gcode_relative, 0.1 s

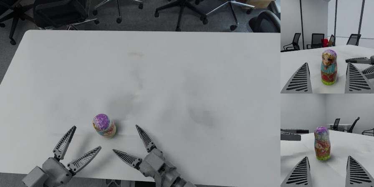R 358 77 59, 63 73 -27, 76 -65 -1, 119. L 345 221 118, 82 -55 -12, -55 -83 4, 119. Camera 228 -6 745, 44 4 -90, 3 -100 -3

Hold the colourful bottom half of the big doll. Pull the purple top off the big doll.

T1 G91 G1 X0.3 Y4.3 Z-2.5 A0.0 B-0.1 C0.5 S119.0
T2 G91 G1 X0.0 Y-0.4 Z-0.9 A0.2 B-0.3 C-0.4 S119.1
